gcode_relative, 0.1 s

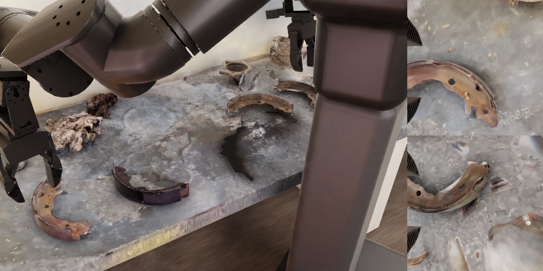R 245 -429 96, -22 5 -97, -23 -97 0, 57. L 451 411 94, 0 0 -100, -22 -98 0, 58. Camera -166 719 635, 47 -68 -56, -82 -57 0

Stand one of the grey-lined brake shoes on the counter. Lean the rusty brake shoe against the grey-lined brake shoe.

T1 G91 G1 X-2.7 Y1.2 Z-12.1 A0.0 B0.0 C0.0 S56.7
T2 G91 G1 X-1.3 Y-1.2 Z-11.9 A-0.1 B0.0 C0.4 S56.7
